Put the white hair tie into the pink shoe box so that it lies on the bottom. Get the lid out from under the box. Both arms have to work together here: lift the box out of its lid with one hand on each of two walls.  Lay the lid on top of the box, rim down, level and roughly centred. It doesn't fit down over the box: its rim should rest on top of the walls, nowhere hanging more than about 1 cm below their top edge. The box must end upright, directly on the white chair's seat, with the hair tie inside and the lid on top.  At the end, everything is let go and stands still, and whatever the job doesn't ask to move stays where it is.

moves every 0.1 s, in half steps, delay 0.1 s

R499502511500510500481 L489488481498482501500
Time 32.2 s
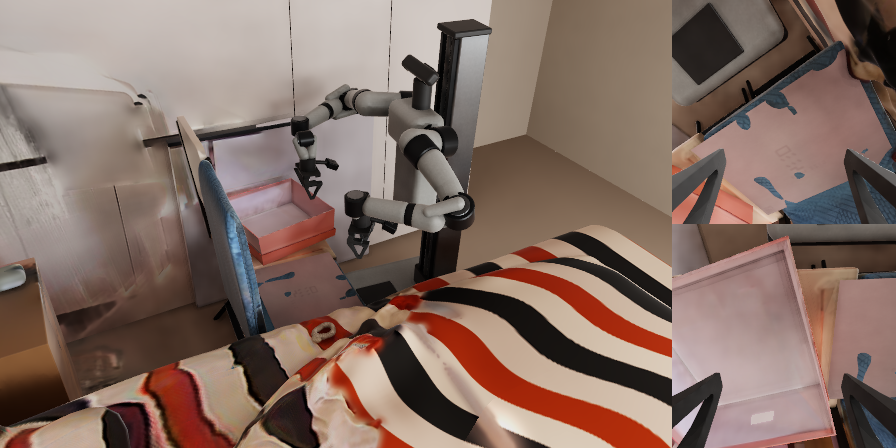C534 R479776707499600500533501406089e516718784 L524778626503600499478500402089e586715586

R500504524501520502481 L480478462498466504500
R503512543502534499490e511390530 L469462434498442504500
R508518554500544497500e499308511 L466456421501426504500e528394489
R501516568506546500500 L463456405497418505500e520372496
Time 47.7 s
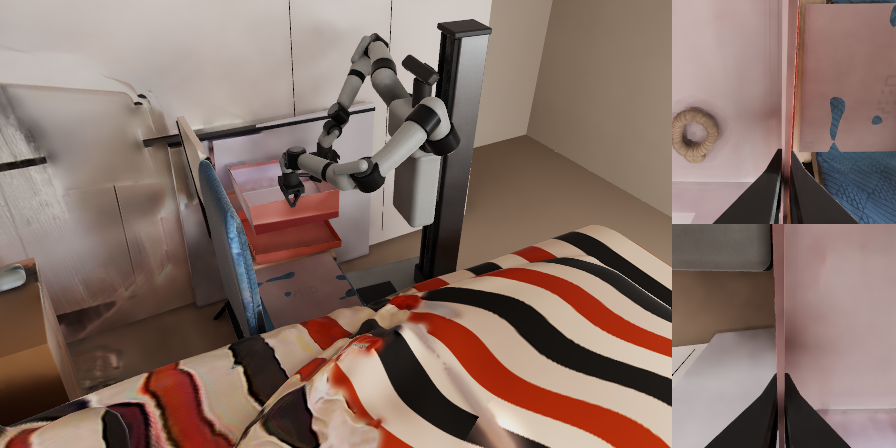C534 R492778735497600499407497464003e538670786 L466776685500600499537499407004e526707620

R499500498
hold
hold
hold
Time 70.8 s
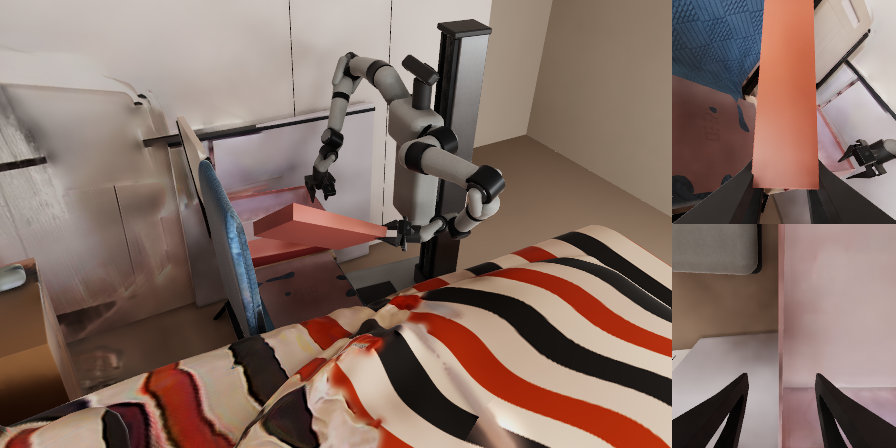C534 R488795729495600502408496460049e521683780 L531766634402506520512437576029e601698590

R555452593499484496500 L414450496437534544490
R569472607499484493500 L412456505440530544490
R568474608502482493500 L410458512440528547490
R548478588502486496500 L411466532440522550490
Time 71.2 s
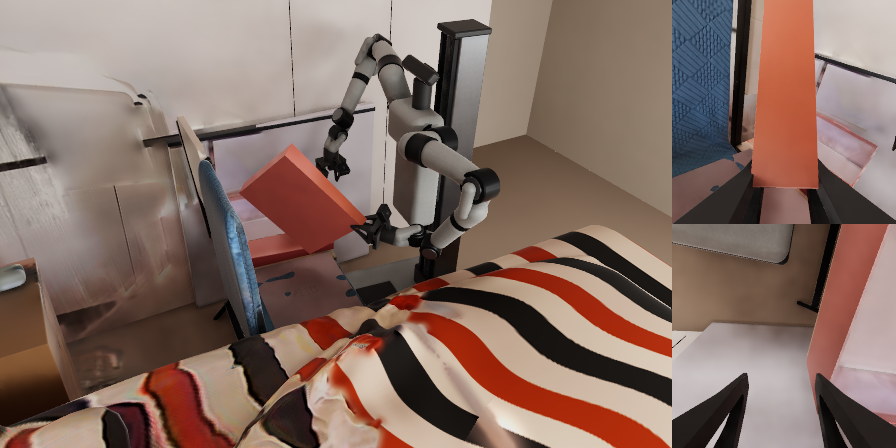C534 R499786745499600499415499447049e543670785 L514756634411490544545483588029e598699589

R538484571503492497500 L416474547441518551490
R523494533 L424486569444514554490
R512498511 L425494579442510556490
R504500502 L442518595444502551490
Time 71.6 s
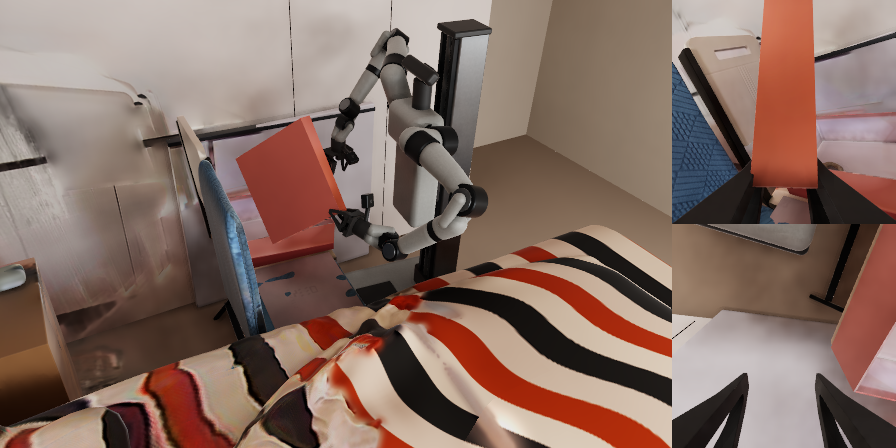C534 R505783757500600500418500443049e557665785 L498751645424482562553539575029e591711588

L456536605444496551490
R504500499 L477560610449490545490
R504500499 L488574611449486539490
R504500499 L489582597442478534490
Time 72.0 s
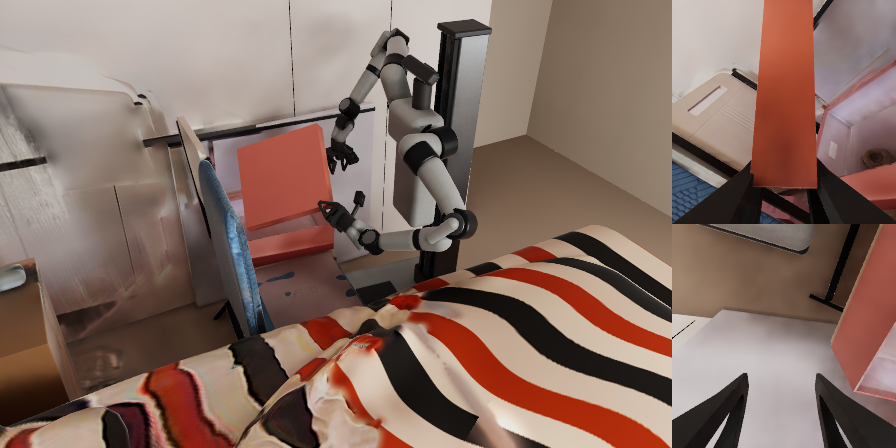C534 R505783757499600501418500443049e557665785 L491761665429486569529583547029e589733595

L483580581438472533490e538606586
L489568563447474525490e542588585
L495560552462476514490
L496538532475482511490
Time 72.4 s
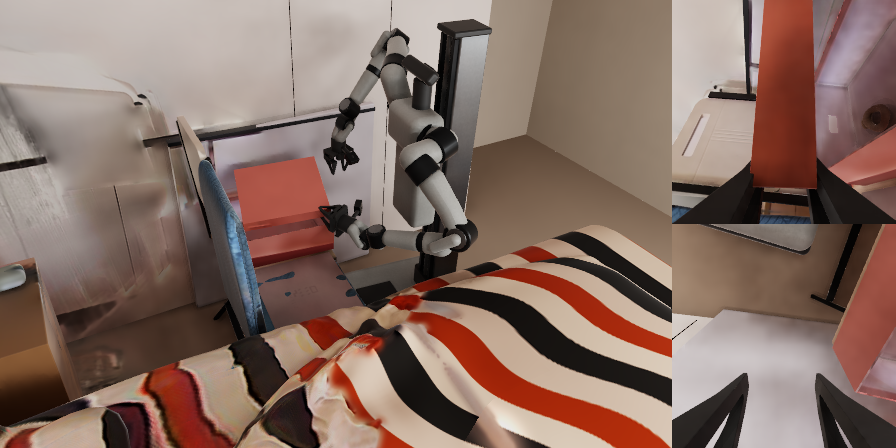C534 R505783757500600501418500443049e557665785 L489777681421498561506599510029e595752608

L493526519481488509490
L494516505490492504490e512518526
L496506501e511512519
hold
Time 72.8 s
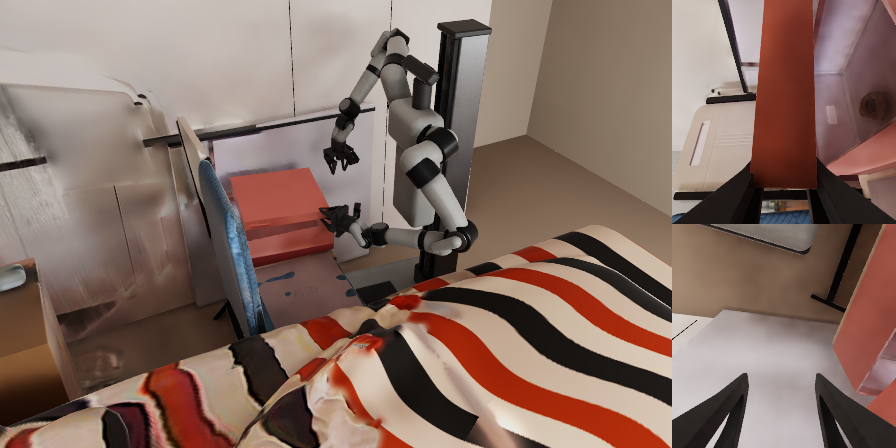C534 R505783757500600501418501443049e557665785 L488782684417501556500600499029e597756615

L498494501
L497492500
L497494500
L497496500
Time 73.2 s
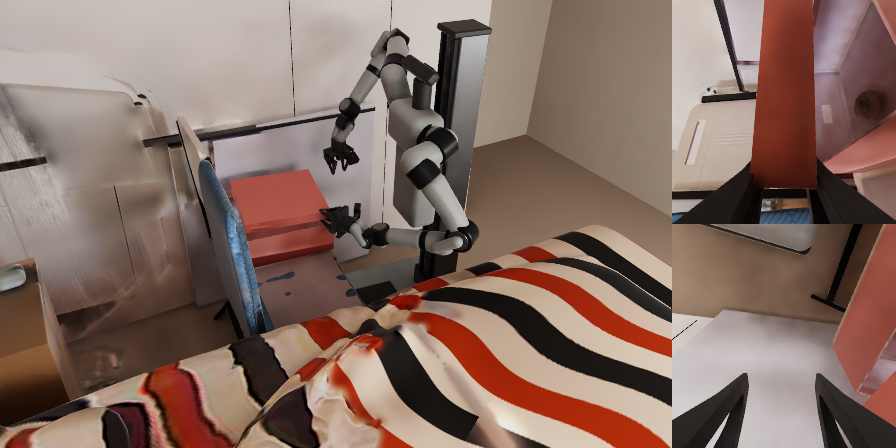C534 R505783757500600501418501443049e557665785 L488783685417502555502600499029e598757616

hold
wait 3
L494512500501502502490
L490522501
L489538502504504502490
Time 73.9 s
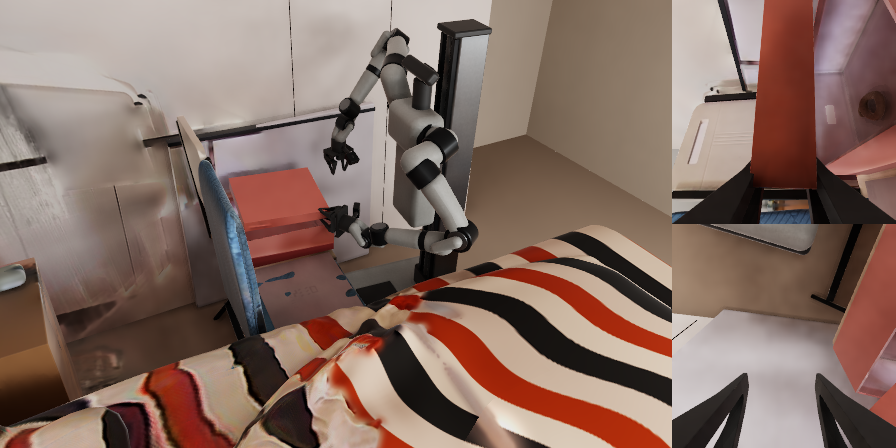C534 R505783757500600501418501443049e557665785 L487783685417500556500600500029e597758617

L490544504e493526538
L491536502e502524538
L500528503
L508522509
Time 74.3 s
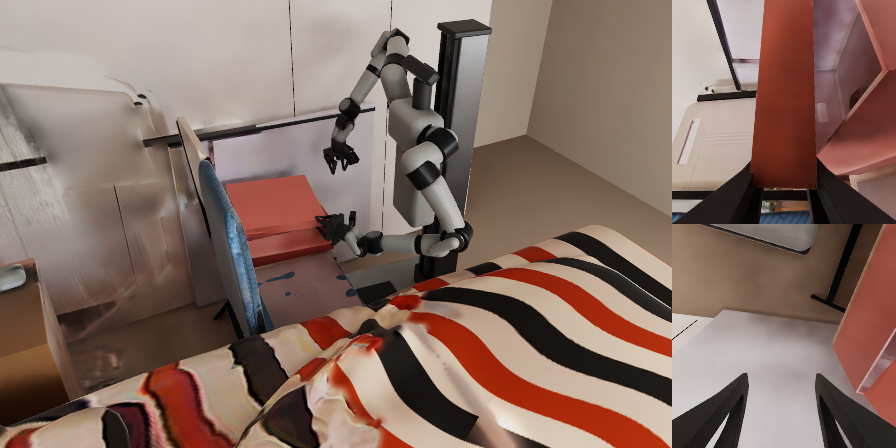C534 R505783757500600501418501443049e557665785 L485789684417499556499600500029e596762622

L505522503
L504516505e510512523
L504514505e514514528
L507514505
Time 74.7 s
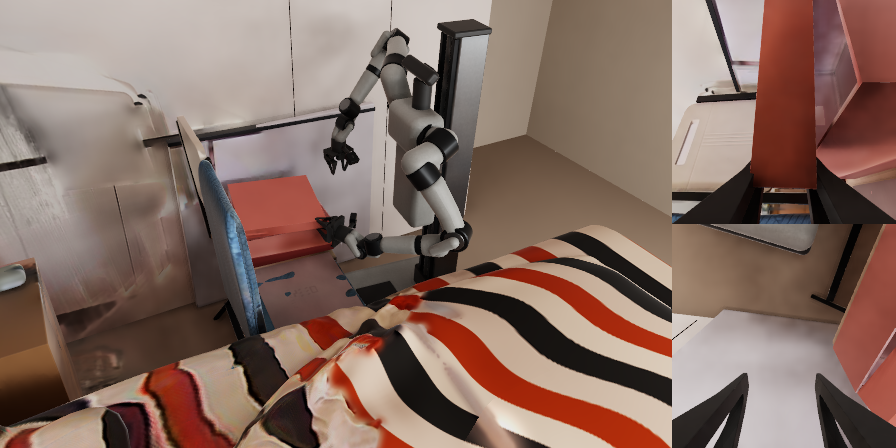C534 R505783757500600501418501443049e557665785 L485792685418498557498600501029e596763624

L505512503
L504510502
L504510502
L504510502
L504510502
L504508502
L504506502
L504506502
L504504502
L503504503
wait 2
L503504500
L503502500500500500518
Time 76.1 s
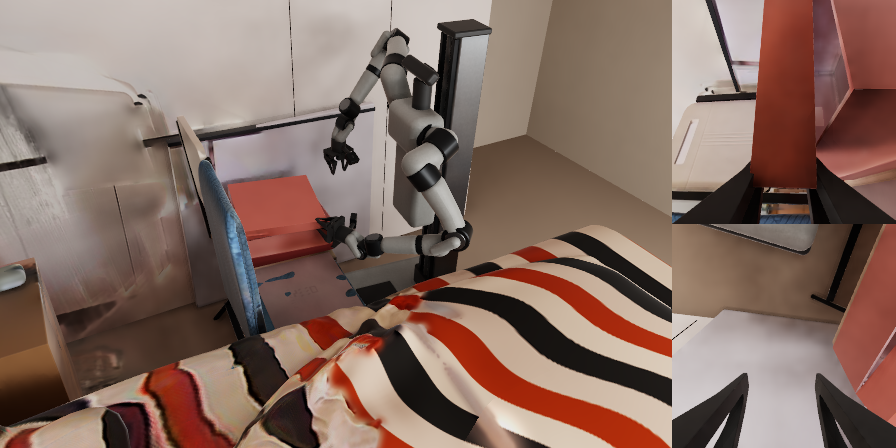C534 R505783757500600501418501443049e557665785 L485792685418497557498600502029e597764626

L500500500500500500518
L499500498500500500517
L497496497
L497496497
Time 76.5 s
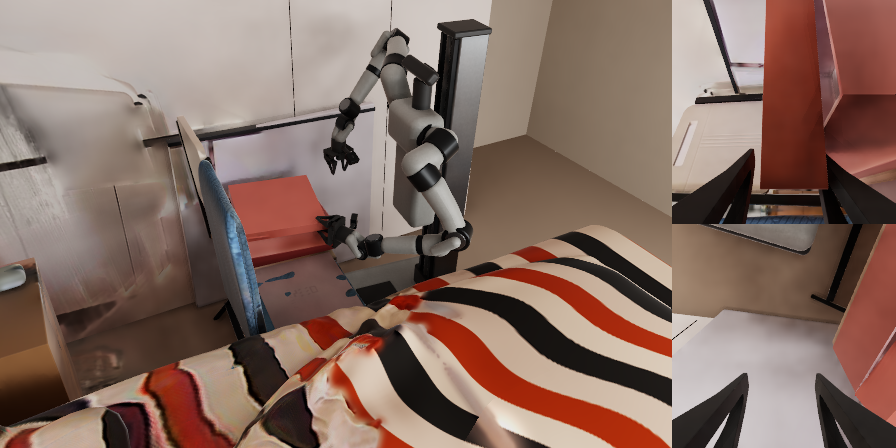C534 R505783757500600501418501443049e557665785 L486793685418498557499600502045e598764626

L496496498
L497498500
L508498493
L515500487
L536498471
L554492458e555480484
L563490453e570478492
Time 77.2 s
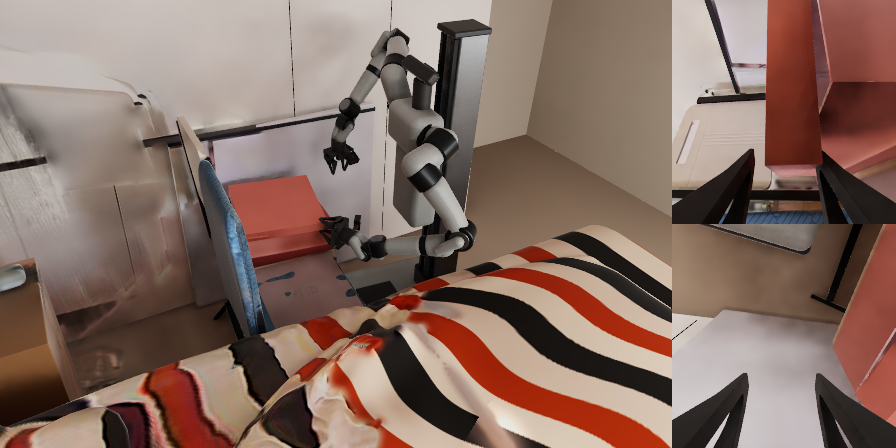C534 R505783757500600501418501443049e557665785 L490792682418498557498600501046e601762624

L568488462
L557486474
L542490482
L524492495
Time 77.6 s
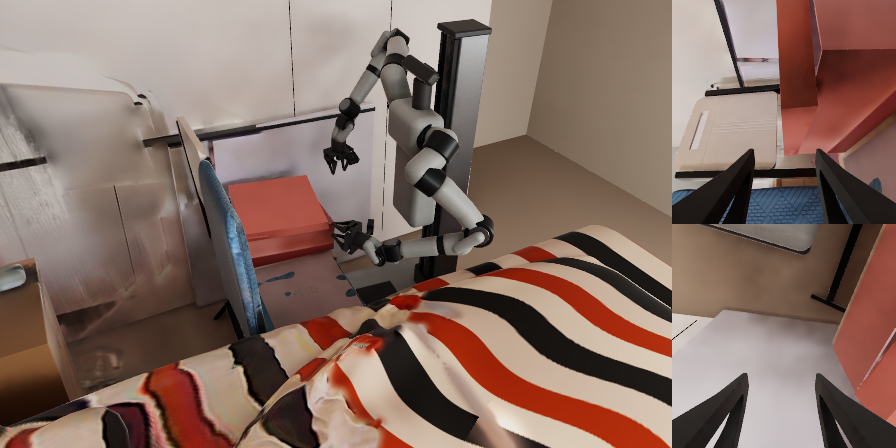C534 R505783757500600501418501443049e557665785 L501791673418499557499600499046e613759625

L508494501
L501492502
L498492501
L498492501
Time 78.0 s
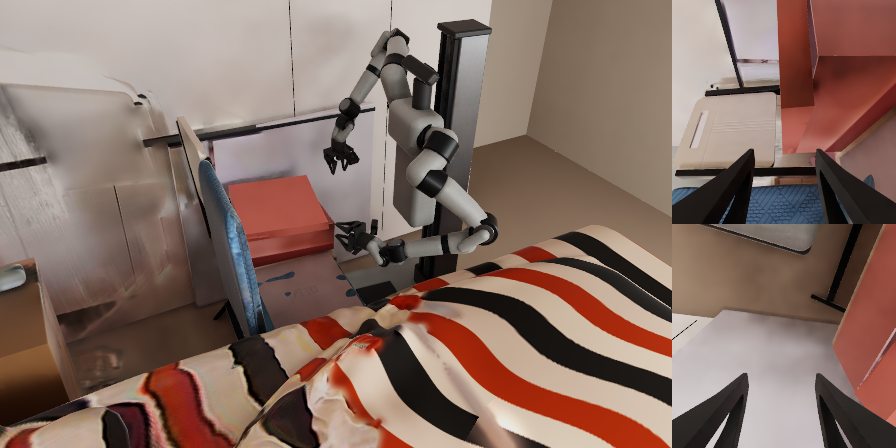C534 R505783757500600501418501443049e557665785 L503791673418500557500600500046e617759627

L500494500
L500494500
hold
hold
hold
